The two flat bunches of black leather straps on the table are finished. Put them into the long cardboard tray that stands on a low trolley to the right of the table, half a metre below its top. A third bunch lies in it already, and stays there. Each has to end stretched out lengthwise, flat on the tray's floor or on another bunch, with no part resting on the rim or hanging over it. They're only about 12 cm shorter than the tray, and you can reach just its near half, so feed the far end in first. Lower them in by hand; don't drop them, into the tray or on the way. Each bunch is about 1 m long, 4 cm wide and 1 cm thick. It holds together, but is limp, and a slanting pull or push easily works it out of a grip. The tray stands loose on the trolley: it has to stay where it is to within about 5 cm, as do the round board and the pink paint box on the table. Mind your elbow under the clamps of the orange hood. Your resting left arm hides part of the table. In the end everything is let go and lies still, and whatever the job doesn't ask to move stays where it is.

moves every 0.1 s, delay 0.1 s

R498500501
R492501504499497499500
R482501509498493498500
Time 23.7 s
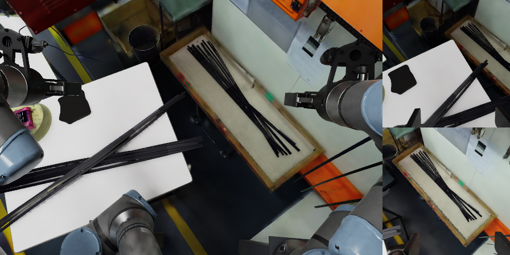C569 R565645322506587548599499490088 L416644333506587549599499489088

R469503515496488496500
R455504521495482495500
R441507527494477494500
R427511532492472492500
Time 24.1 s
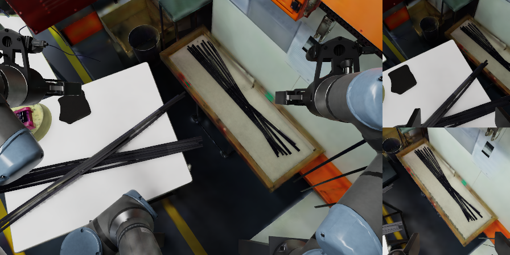C569 R559646325504588546600496499088 L416644333506587549599499489088

R414516536491467492500
R402522539491463491500
R391530541490459491500
R381538542490455491500
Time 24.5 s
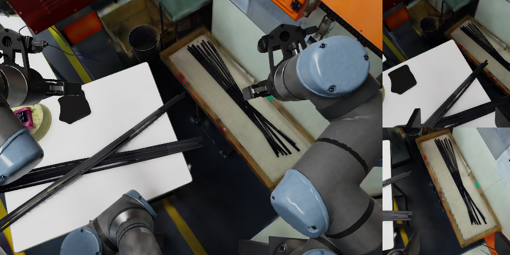C569 R539649333499592540596490525088 L416644333506587549599499489088

R406532532492465493500
R400539531492463493500
R394548529492460493500
R380561529492455493500
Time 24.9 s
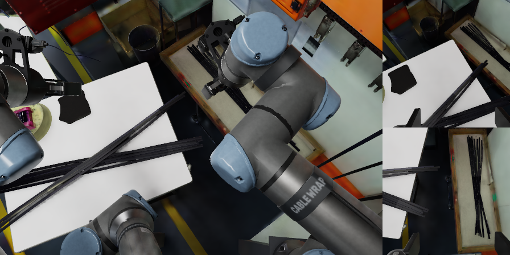C569 R514658342494595532582487555088 L416644333506587549599499489088

R403551522494463495500
R397561520493460496500
R392571517493458496500
R414558513495466497500
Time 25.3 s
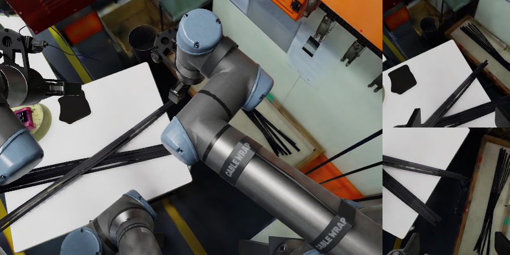C569 R489671348489597523558488580088 L416644333506587549599499489088

R405570511494462498500
R400581507494459498500
R420567504495467499500
R413579501495464500500
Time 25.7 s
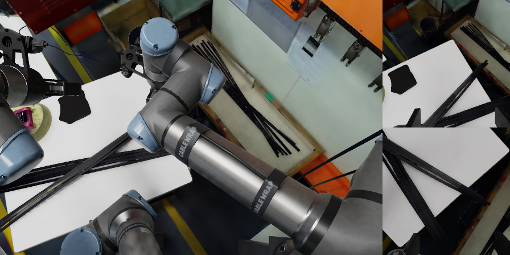C569 R466688351486598514530491595088 L416644333506587549599499489088

R411589496495461501500
R429573496496469501500
R425583492496466501500
R425590488496465502500
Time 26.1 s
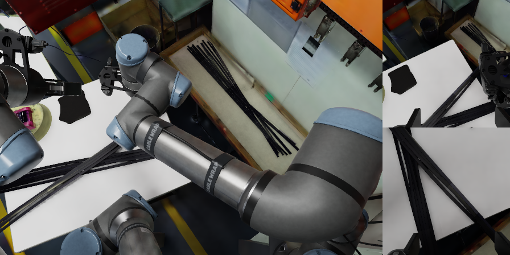C569 R447707351483598505501495600088 L416644333506587549599499489088

R423600484495462503500
R440581486496470502500
R443583483496470503500
R448582481497471503500
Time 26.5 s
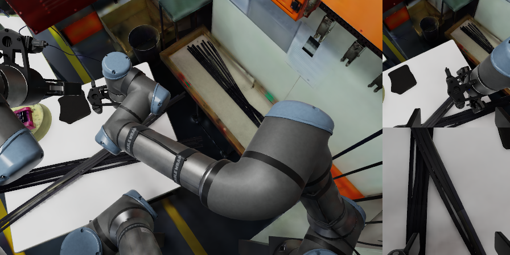C569 R430728349481598496473499596088 L416644333506587549599499489088

R450583479497471504500
R455581478497472504500
R461573479497475504500
R470561481498480503500
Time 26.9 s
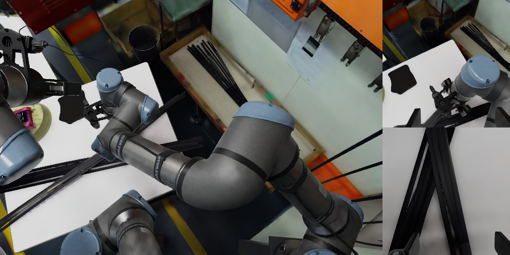C569 R418748344480597489451500587088 L416644333506587549599499489088

R478545486498485503500
R486529490499491502500
R491517494499495501500
R495509497
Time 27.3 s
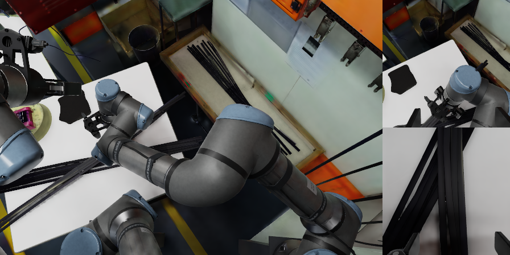C569 R412759340480597484440500580088 L416644333506587549599499489088

R497504498
R498502499
hold
hold
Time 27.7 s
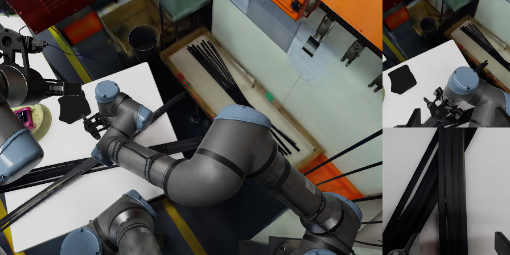C569 R412761340480597484438500579088 L416644333506587549599499489088

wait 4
R500506500500500500473
R499511500500499500473
R498517500500499500473
R497521500
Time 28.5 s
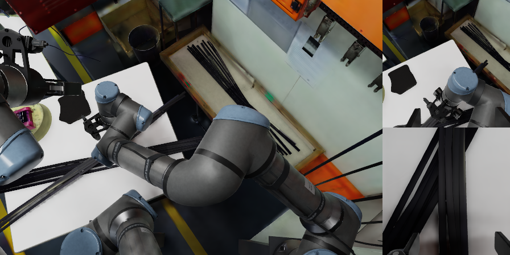C569 R411762340480597484438501579084 L416644333506587549599499489088

R497522500500500500481
R497522500500500500495
R497520500
R498518500
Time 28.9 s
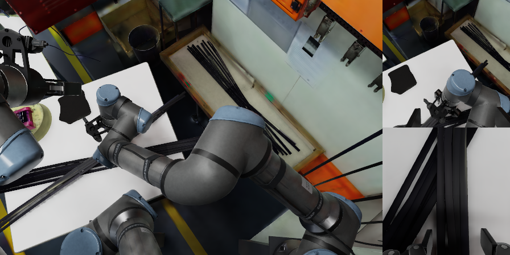C569 R411767340480597483438501578061 L416644333506587549599499489088

R498517500
R499515500
R499514500
R500511500
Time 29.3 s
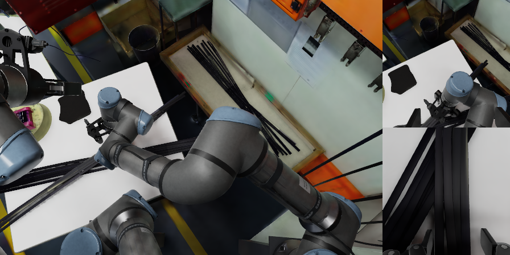C569 R410772340480597483438501578061 L416644333506587549599499489088

R500509500
R500506500
R500504500
R500503500500500500460
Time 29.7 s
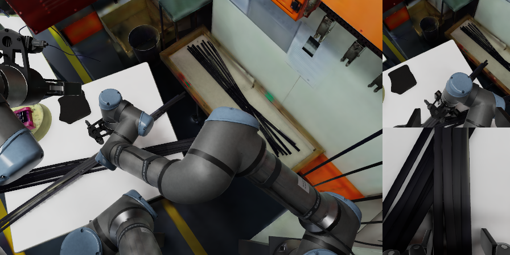C569 R410774340480597483438501578061 L416644333506587549599499489088

R500502500500500500460
R500501500500500500460
hold
R500499500500500500460
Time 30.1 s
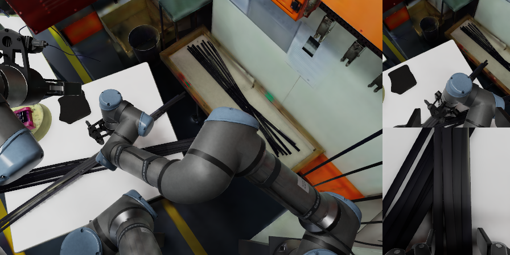C569 R410774339480597483438501578046 L416644333506587549599499489088

R500499500500500500461
R501500500500500500466
R501500500500500500466
R501500500500500500466
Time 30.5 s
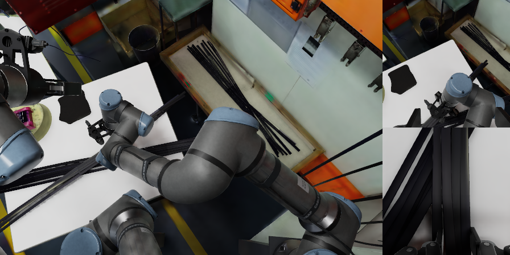C569 R410774340480597484438500578034 L416644333506587549599499489088

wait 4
R502494500
R502488501
R503482502
R503478503
R502481503
R502486503
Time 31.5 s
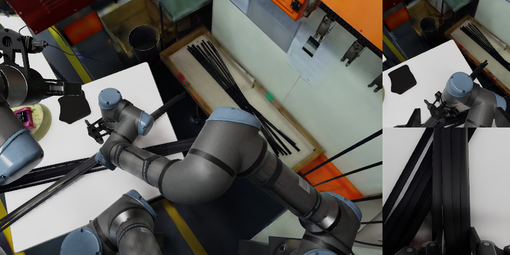C569 R411772340480597483438501578034 L416644333506587549599499489088

R501491502
R501494502
R501496501
R500498501
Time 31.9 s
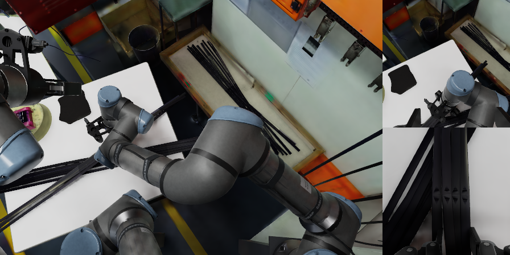C569 R411769340480597483438501578034 L416644333506587549599499489088

hold
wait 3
R502496502
R505491504
R507486505
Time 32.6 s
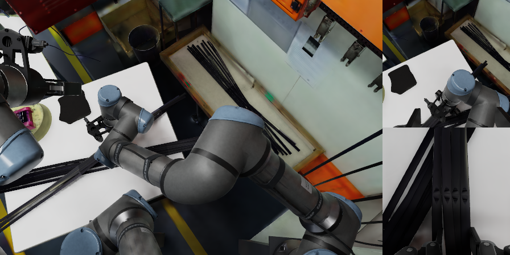C569 R411769340480597484438500578034 L416644333506587549599499489088

R508483506
R510482506
R511482506
R513481507
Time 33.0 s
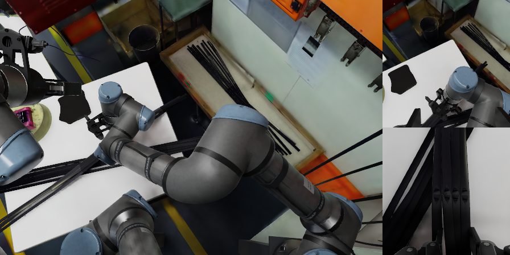C569 R413765342480597484438500578034 L416644333506587549599499489088

R513481507
R514480507
R514480507
R513481507
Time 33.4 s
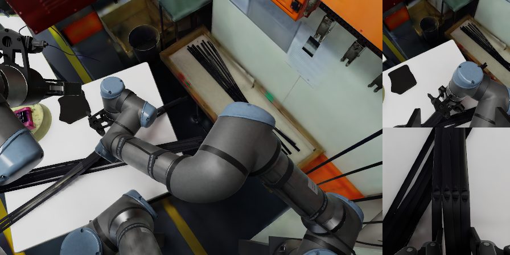C569 R416760343480597484438500578034 L416644333506587549599499489088

R514481507500501500490
R514481507
R515481507
R515481507
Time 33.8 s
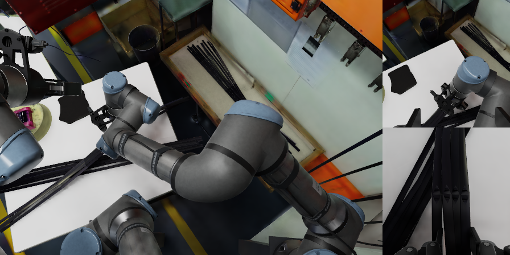C569 R419756345480597484438500579034 L416644333506587549599499489088

R516481506
R516481506500501500490
R516481506
R515482506
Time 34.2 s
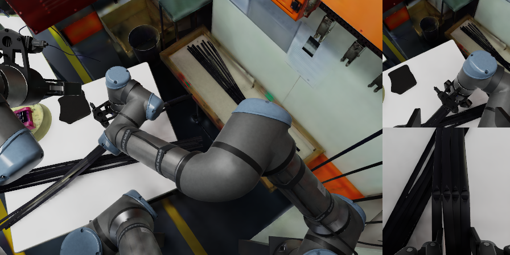C569 R423751347480597484439500579034 L416644333506587549599499489088

R515483506
R515483506500501500490
R516483506
R517482507500502500490
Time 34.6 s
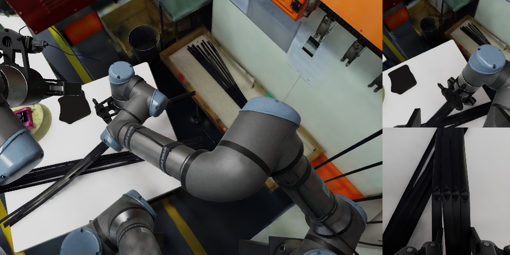C569 R426747348479597484439500579034 L416644333506587549599499489088

R517482507
R517482507
R517482506
R516483506
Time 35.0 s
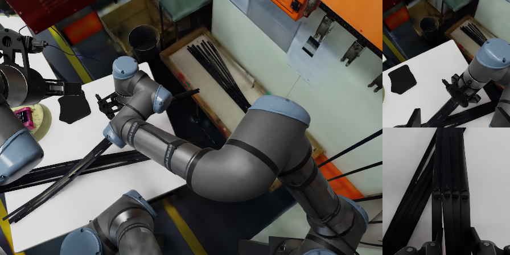C569 R430743350479597484440500580034 L416644333506587549599499489088

R516483506500501500490
R516483506
R517483506499501501490
R517483506
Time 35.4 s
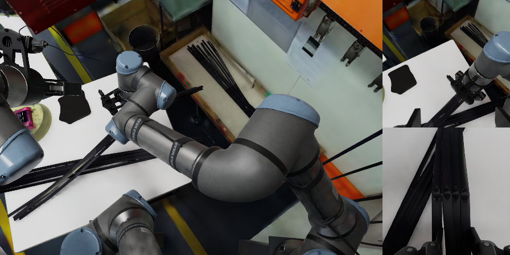C569 R434739351479597485441500581034 L416644333506587549599499489088

R517483506499502500490
R518483506
R518483506
R517484506
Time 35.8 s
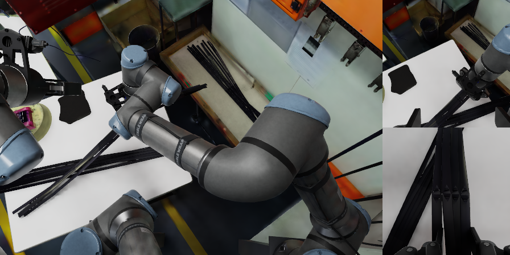C569 R438735353478596484442500581034 L416644333506587549599499489088

R517484506
R517483506500501500490
R517483506
R517483506500502501490
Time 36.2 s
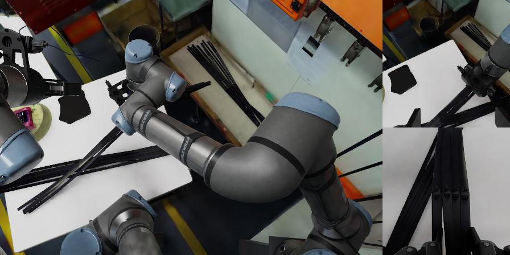C569 R442731355479596484442501582034 L416644333506587549599499489088

R517483506
R517483506
R517483506
R516483506
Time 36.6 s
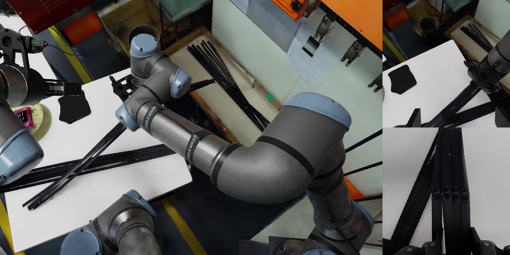C569 R446727356478596485443500582034 L416644333506587549599499489088

R516483506500501500490
R516483506
R517483506500502500490
R517483506
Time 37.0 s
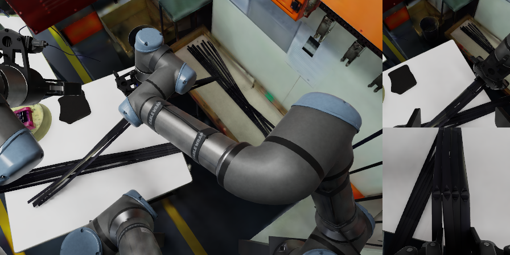C569 R450723358477596485444500583034 L416644333506587549599499489088

R517483506500502500490
R517483506
R517483506500502500490
R516483506
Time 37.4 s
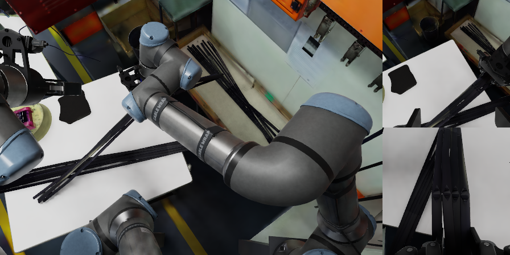C569 R453719359477596485445500584034 L416644333506587549599499489088

R516483506500503500490
R516483507
R516482507
R517482507500503500490
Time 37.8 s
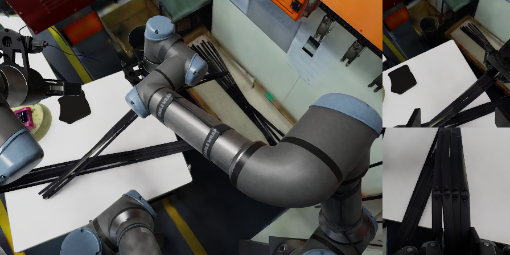C569 R457715361477596485447500585034 L416644333506587549599499489088

R516481507
R516481507500503501490
R516481507
R515482507
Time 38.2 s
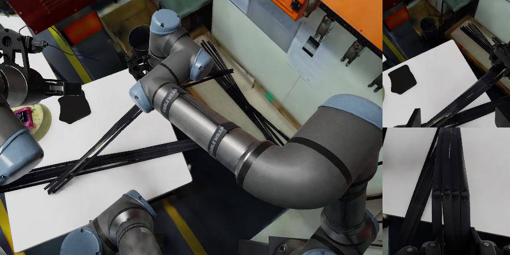C569 R461711362477596486449500586034 L416644333506587549599499489088

R515482507500503500490
R515482508
R516482508500503500490
R516481508500503500490
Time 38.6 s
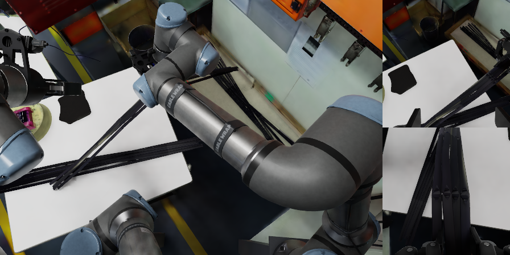C569 R465707364476596486450500587034 L416644333506587549599499489088

R516481508500504500490
R516481508500504500490
R516481508500504501490
R515482508500503501490
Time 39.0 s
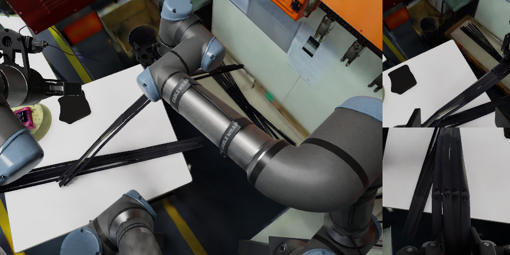C569 R469703366476596487453500588034 L416644333506587549599499489088

R515482508500503501490
R515482508500503500490
R515482508500504500490
R516481508500504500490
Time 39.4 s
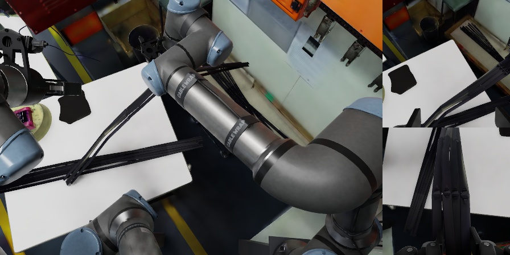C569 R473699367475596487455500589034 L416644333506587549599499489088

R516481508500505500490
R516481508500505500490
R516481508500504500490
R515482508500504501490
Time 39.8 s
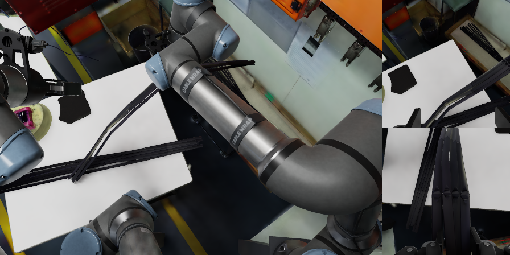C569 R476695369474596488458500591034 L416644333506587549599499489088

R515482508500504501490
R515482509500505501490
R515481509500505500490
R515481509500505500490
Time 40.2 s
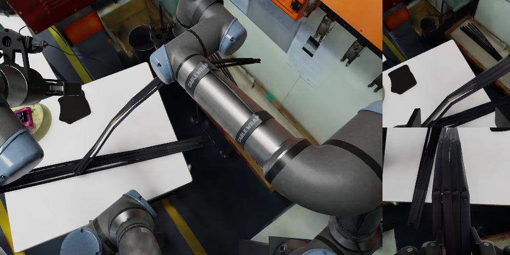C569 R480691371473596489462500592034 L416644333506587549599499489088

R515481509500506500490
R515481509500506500490
R515481509500506500490
R515482509500505500490
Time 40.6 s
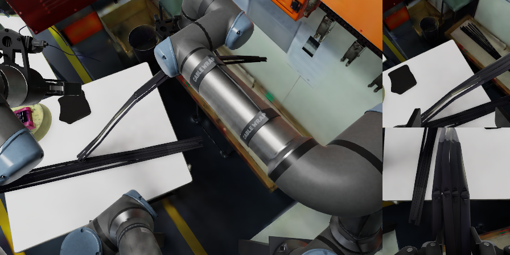C569 R484686373473596490466500594034 L416644333506587549599499489088

R514481509500506501490
R514481509500506501490
R514481509500507501490
R514481509500507501490
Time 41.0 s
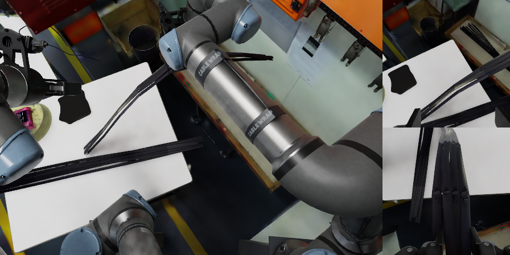C569 R487682375472596491470500596034 L416644333506587549599499489088

R515481509500507500490
R515481510500507500490
R515481510500507500490
R514481510500507500490
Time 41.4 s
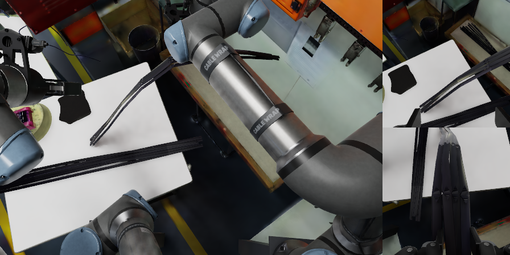C569 R491678378471595492476500597034 L416644333506587549599499489088

R514481510500508500490
R513481510500509500490
R513481510500509501490
R513481510500510501490
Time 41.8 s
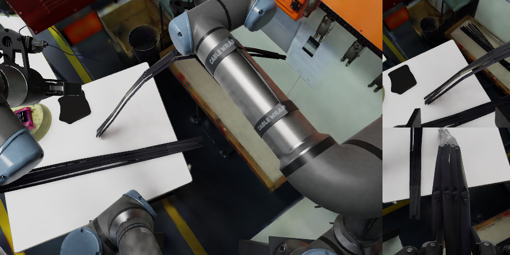C569 R494674380471595494482501598034 L416644333506587549599499489088

R514481511500510501490
R514481511500510501490
R513481510500509500490
R512481511500510500490
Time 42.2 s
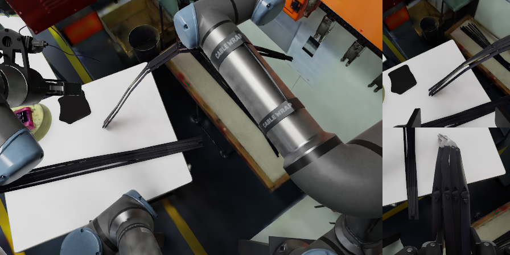C569 R497670382470595496490501600034 L416644333506587549599499489088

R512481511501511500490
R512481512501512500490
R512481512501512500490
R512480512500513501490
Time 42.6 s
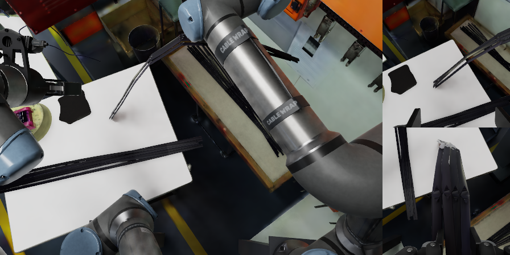C569 R500665385470595499499500600034 L416644333506587549599499489088

R510484510500510501490
R509484510500511501490
R509484511500512500490
R509484512500514500490
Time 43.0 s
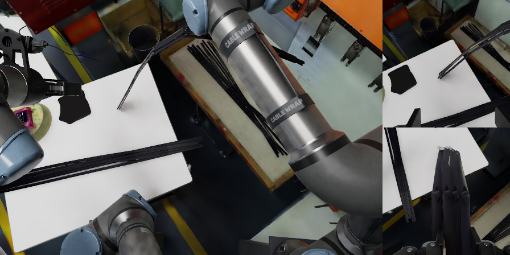C569 R502661388469595502508500600034 L416644333506587549599499489088

R510483513500515500490
R509483514500517500490
R509483515500519501490
R508483516500520501490
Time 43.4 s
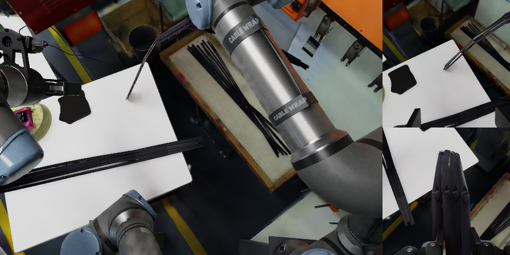C569 R505657390469595506520500598034 L416644333506587549599499489088

R506488513500516501490
R506487514500517500490
R505487515500519500490
R505488514500518500490
